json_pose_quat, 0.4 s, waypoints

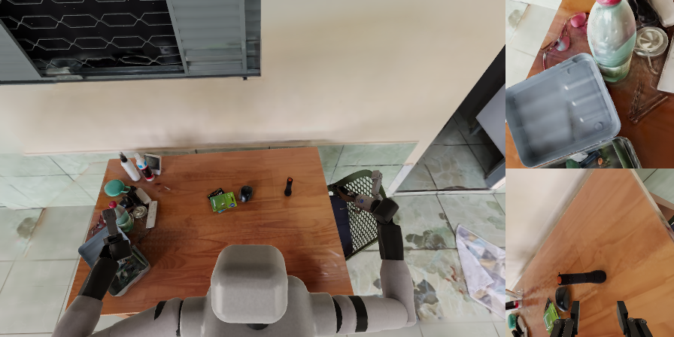R 509 -346 200, 67 47 -58, -29 -55 -78, 39. L 280 550 139, 23 37 -90, 44 -86 -25, 10. Camera -98 1 1250, 57 0 -82, -2 -100 -2
{"right": {"position": [0.509, -0.346, 0.200], "rotation": [0.371, -0.839, 0.293, -0.269], "gripper": 0.039}, "left": {"position": [0.280, 0.550, 0.139], "rotation": [0.163, -0.953, -0.204, -0.153], "gripper": 0.010}}

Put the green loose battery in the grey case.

{"right": {"position": [0.508, -0.346, 0.200], "rotation": [0.371, -0.840, 0.293, -0.268], "gripper": 0.040}, "left": {"position": [0.254, 0.544, 0.128], "rotation": [0.130, -0.951, -0.241, -0.144], "gripper": 0.000}}
